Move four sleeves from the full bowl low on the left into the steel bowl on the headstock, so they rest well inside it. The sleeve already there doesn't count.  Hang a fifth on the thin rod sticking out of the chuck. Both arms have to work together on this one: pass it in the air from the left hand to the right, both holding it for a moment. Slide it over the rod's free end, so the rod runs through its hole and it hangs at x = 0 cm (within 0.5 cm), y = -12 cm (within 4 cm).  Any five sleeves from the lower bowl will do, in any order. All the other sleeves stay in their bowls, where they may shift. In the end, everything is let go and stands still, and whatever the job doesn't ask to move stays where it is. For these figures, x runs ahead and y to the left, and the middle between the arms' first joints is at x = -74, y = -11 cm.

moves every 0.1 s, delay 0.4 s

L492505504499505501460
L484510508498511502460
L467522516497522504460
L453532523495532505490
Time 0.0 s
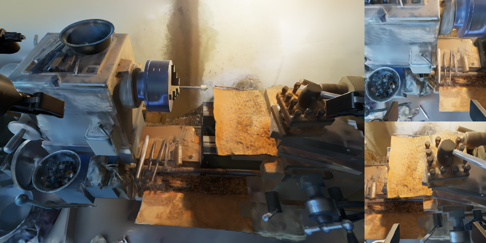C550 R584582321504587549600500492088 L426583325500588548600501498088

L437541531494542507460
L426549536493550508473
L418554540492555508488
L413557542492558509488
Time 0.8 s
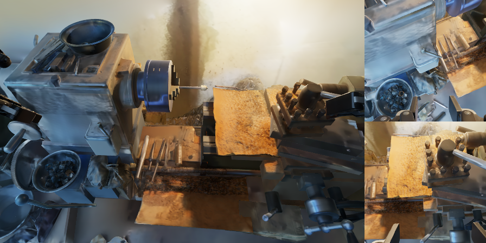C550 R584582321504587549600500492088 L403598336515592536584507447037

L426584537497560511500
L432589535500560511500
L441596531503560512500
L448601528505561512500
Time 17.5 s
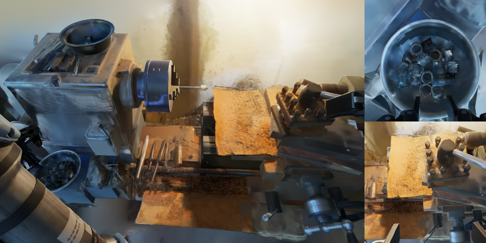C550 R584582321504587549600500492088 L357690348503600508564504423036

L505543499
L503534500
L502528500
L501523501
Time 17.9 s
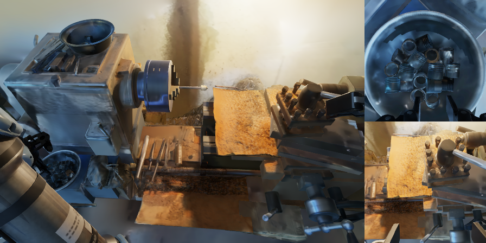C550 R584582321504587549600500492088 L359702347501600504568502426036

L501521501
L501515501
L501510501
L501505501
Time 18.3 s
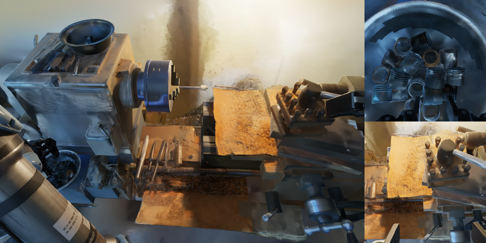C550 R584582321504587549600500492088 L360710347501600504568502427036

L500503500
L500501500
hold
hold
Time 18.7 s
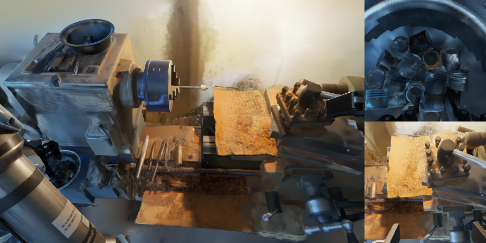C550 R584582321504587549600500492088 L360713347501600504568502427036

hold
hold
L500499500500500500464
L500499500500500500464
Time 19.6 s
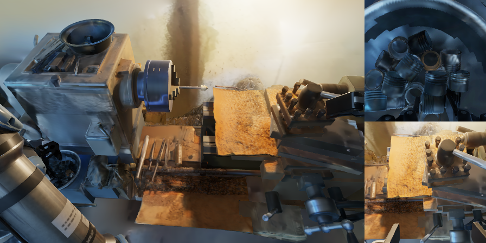C550 R584582321504587549600500492088 L360714347501600504568502427026

L500480500
L501464499
L501451498500499500490
L504433497502495499490
L506419495504492498490
L508405495505489498490
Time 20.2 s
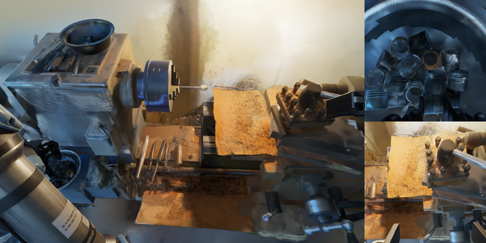C550 R584582321504587549600500492088 L360711347501600504568502427026

L511396494506488497490
L513391498507487497490
L515387501507486497490
L517386507507486497490
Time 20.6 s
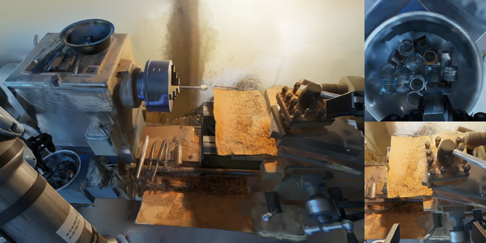C550 R584582321504587549600500492088 L361691346502600506572503430026

L520385511507485497490
L521385515507485497490
L523386518507486497490
L524387522507486497490
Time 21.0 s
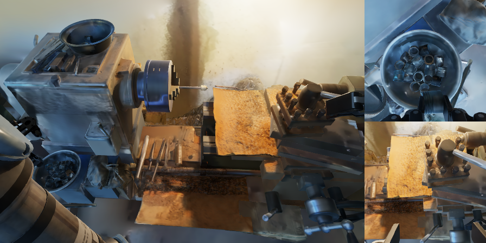C550 R584582321504587549600500492088 L364668346503599511578505438026

L526388526508486497490
L528391533508486497490
L531393540508486497490
L534400550507485497490
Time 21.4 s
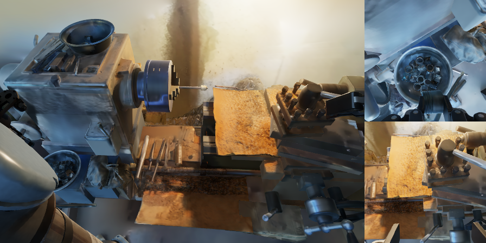C550 R584582321504587549600500492088 L369638350504598518586506450026

L537406559507485496490
L541417570507485496490
L543428579507486496490
L545442588507486496490
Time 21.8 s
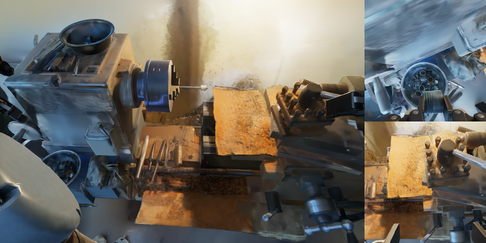C550 R584582321504587549600500492088 L376612360503597525592507461026

L547453594507486497490
L547467600507486497490
L547478604507486497490
L545489603507486497490
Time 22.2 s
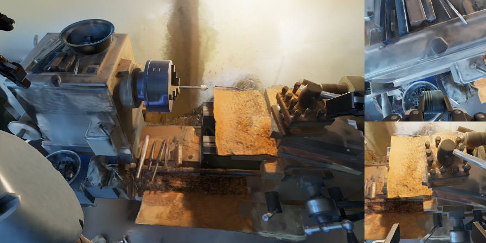C550 R584582321504587549600500492088 L386594378503595531596506473026

L543497600507487497490
L538502589506488497490
L534505579506489498490
L527506563504492498490
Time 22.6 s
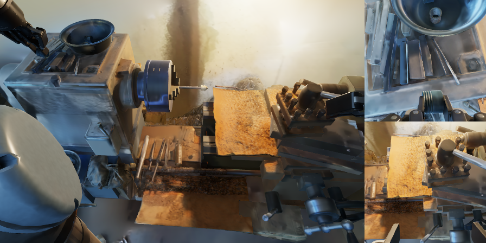C550 R584582321504587549600500492088 L395587398501593536598505483026

L521506550503493498490
L514505534502496499490
L508503521501497499490
L504502512
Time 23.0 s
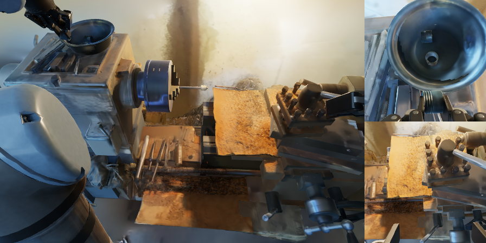C550 R584582321504587549600500492088 L404588419499591540600504493026

L502502506
L501502504
L500502502
L500502502
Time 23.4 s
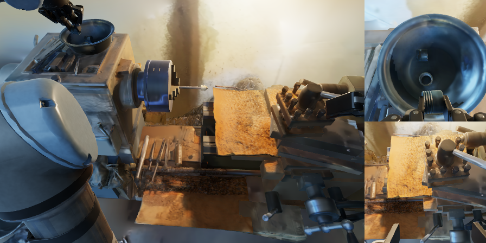C550 R584582321504587549600500492088 L407588427499591542600503496026

hold
hold
hold
hold
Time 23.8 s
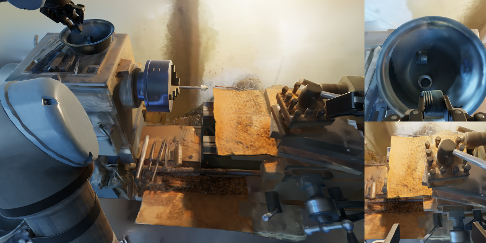C550 R584582321504587549600500492088 L407589427499591542600503497026

hold
L504504508
L508508517499500500490
L515518533497500500490
L521526547495500500490
L522536552495500500490
L521543553496500500490
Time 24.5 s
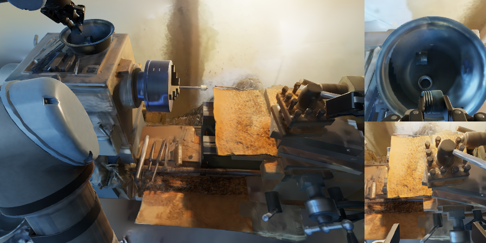C550 R584582321504587549600500492088 L408590429499591542600503497026

L516547545
L511547537
L506542527
L503535520
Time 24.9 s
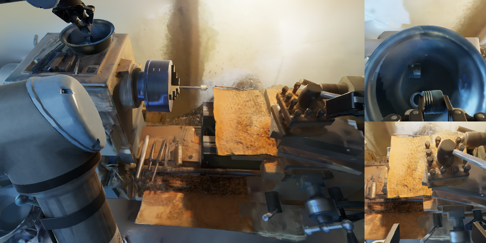C550 R584582321504587549600500492088 L412597441499592539600503497026

L501525512
L501516507
L500509503
L500506501
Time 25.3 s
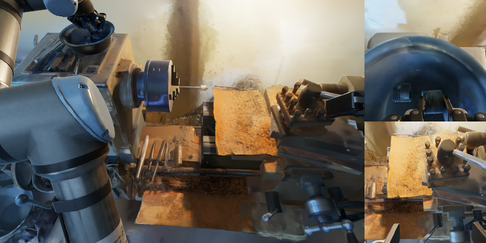C550 R584582321504587549600500492088 L414606448499593538600503497026

L500503500
L500502500
hold
hold
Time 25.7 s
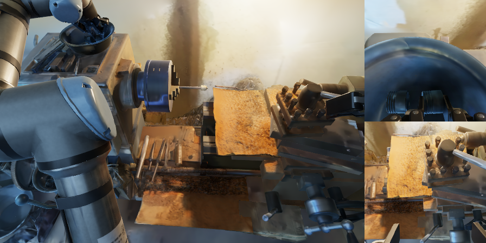C550 R584582321504587549600500492088 L414610450499593538600503497026

L500501500500500500514
L500501500500500500510
L500500499500500500510
L500500499499500500510
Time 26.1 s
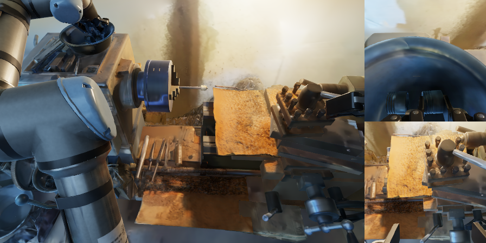C550 R584582321504587549600500492088 L414610450499593538600503497026

L501490495499500500510
L501478491
L499464484
L498452478
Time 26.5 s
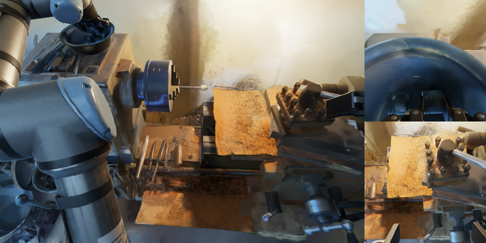C550 R584582321504587549600500492088 L414611450499593538600503497038

L491443464502501500500
L484441452504500500500
L475443434505500500500
L468447418506500500500
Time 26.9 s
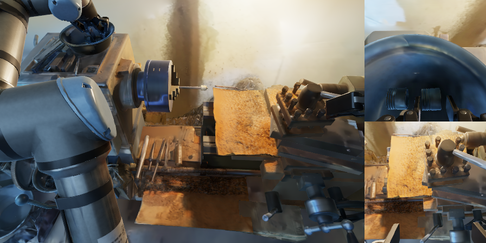C550 R584582321504587549600500492088 L415606448499593537600502497036

L463457405504497500500
L461467396501495499500
L460480390498492498500
L459489387496491498500
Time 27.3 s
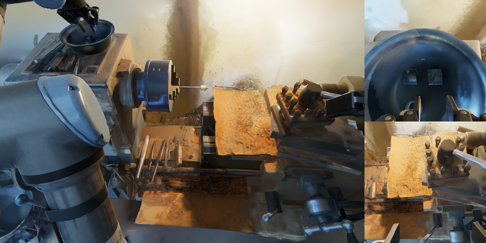C550 R584582321504587549600500492088 L410593435499592539600502497036

L458502387494490497500
L458512387494489497500
L458526391493489497500
L458538394494489497500
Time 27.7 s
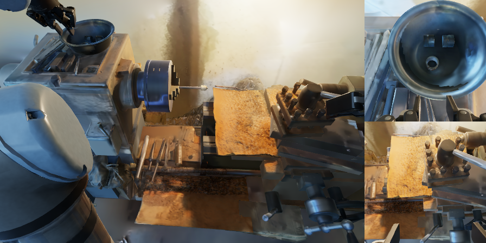C550 R584582321504587549600500492088 L401586411498592539600501501036

L459554403493489497500
L460566411494489497500
L463580424494488497500
L465590434494488497500
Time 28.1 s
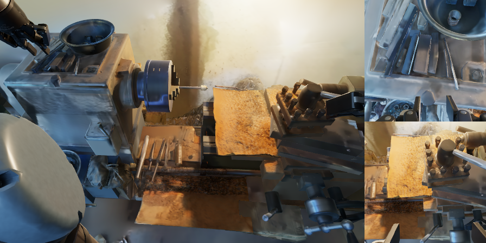C550 R584582321504587549600500492088 L389592381497594533599499511036

L468599447493488497500
L471605457493489497500
L474610468493489497500
L476614475493489497500
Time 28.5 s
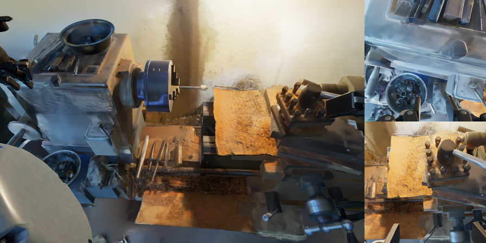C550 R584582321504587549600500492088 L381607364497596528598497520036

L478616481493489497500
L479617484493488497500
L480614486494489497500
L481611487494489497500
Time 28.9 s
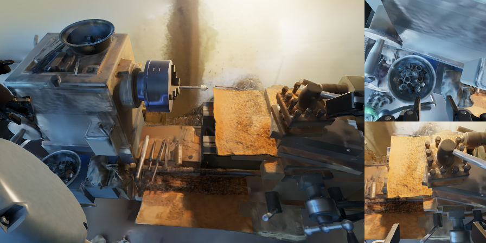C550 R584582321504587549600500492088 L374633354498598522596496529036

L483598489495490498500
L485587491495491498500
L488569493496493499500
L490554494497495499500
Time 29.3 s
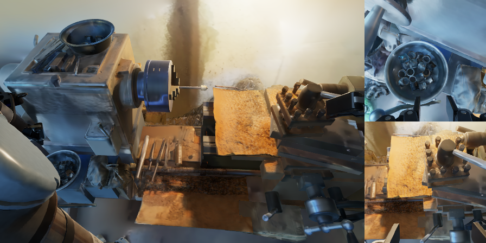C550 R584582321504587549600500492088 L369661351498599516592495538036

L493535496498497499500
L496521497
L497510499
L498504499
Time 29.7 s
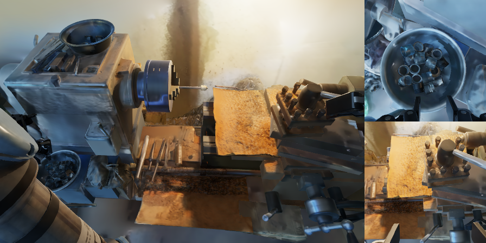C550 R584582321504587549600500492088 L366681348499599512589496545036

L499501500
hold
hold
hold
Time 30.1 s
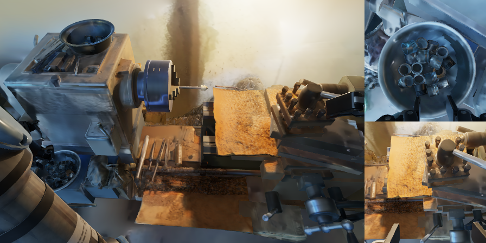C550 R584582321504587549600500492088 L365686348500599511589495546036

L501508501502494502500
L502517501503489503500
L505534503506481506500
L507548504508474508500
L506555505507477507500
L505557506505483505500
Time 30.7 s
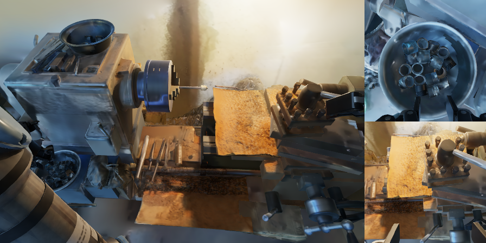C550 R584582321504587549600500492088 L365688348498599512587496549036

L503550505503490503500
L501542505502495501500
L500533504
L499527504
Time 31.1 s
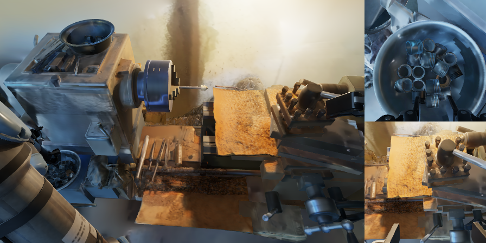C550 R584582321504587549600500492088 L366699349490598516577497563036

L499523504
L498520504
L499514503
L499509503
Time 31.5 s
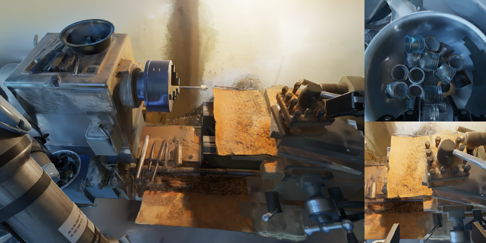C550 R584582321504587549600500492088 L366709350489598517574497567036

L500505502
L500502502
hold
hold
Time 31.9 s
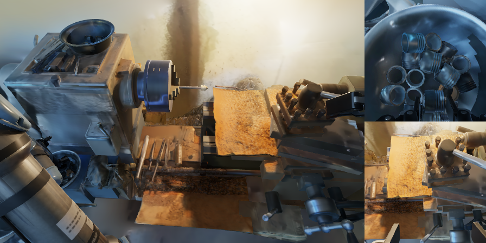C550 R584582321504587549600500492088 L365713350489598517574497567036

hold
hold
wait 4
L500501499500500500464
L500501499500500500464
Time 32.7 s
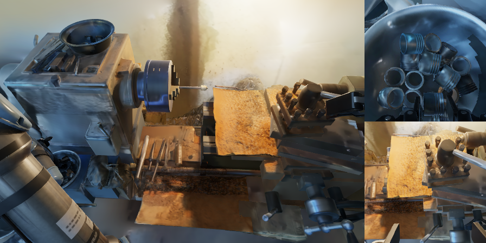C550 R584582321504587549600500492088 L365713351489598517575497567036

L500501499500500500464
L500501500
L500501499500500500474
L500501499499500500475
L501491498499500500475
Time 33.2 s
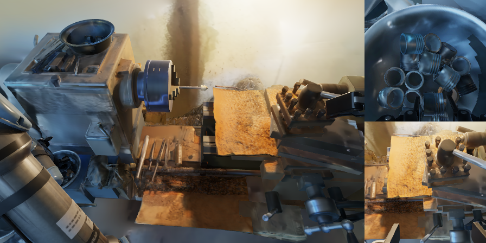C550 R584582321504587549600500492088 L365713351489598517575497567026

L502481496
L503466495500501500490
L504451495
L504433495502505501490
L503419496502507501490
L503405496503510502490
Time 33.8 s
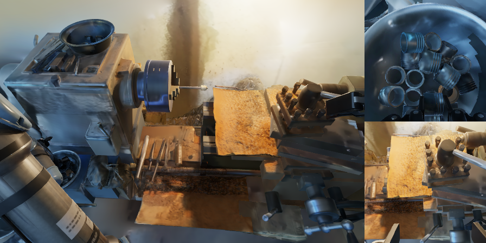C550 R584582321504587549600500492088 L366710350489598517575497566025

L504396497503512502490
L506390499504513503490
L508386502504514503490
L512384506504514503490
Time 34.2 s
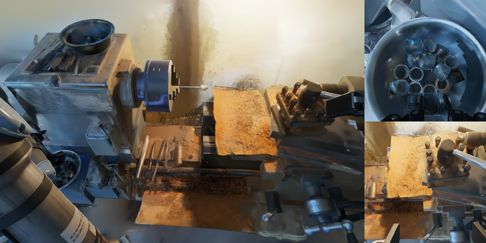C550 R584582321504587549600500492088 L366692349489598519578497562025

L515384509504514503490
L518384511504514503490
L521384513504514503490
L523385516504515503490
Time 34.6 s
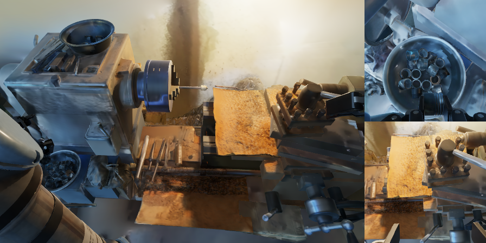C550 R584582321504587549600500492088 L368669349489597522584497554025

L525386519504515503490
L527388527504515503490
L529391533504514503490
L533397544504514503490
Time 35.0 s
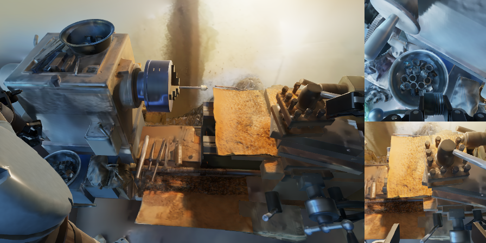C550 R584582321504587549600500492088 L372642352490596527590497544025

L535403553504514503490
L539413565504514503490
L541424575504515502490
L543438585504515502490
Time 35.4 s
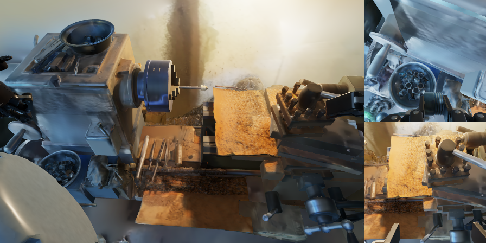C550 R584582321504587549600500492088 L379613361491595531595498532025

L544450592504515502490
L544464599504514502490
L544475603504514502490
L542486601504513503490
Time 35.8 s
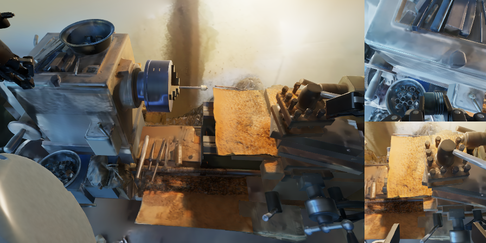C550 R584582321504587549600500492088 L386596375493594535598499521025

L540494598504513503490
L535500587503512502490
L531503577503510502490
L525504560502508501490
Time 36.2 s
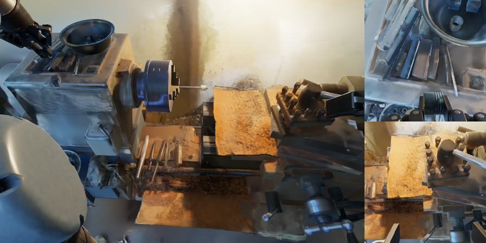C550 R584582321504587549600500492088 L397588402496592539600501508025

L520503547502506501490
L513502531501504501490
L509501519501503501490
L505500510
